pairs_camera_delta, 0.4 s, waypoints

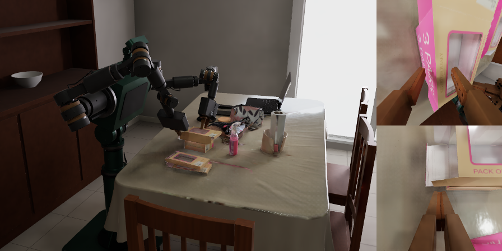R -46 40 2016, 26 63 73, 87 16 -46, 0. L 81 12 2072, -24 96 -11, -44 -21 -88, 32. Camera 819, 0 -94 -34

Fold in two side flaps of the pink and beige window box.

R: position x=-2 y=+3 z=+3 rotation rx=-0.1 ry=+0.0 rz=+0.0 | L: position x=+0 y=+1 z=+0 grip=-1
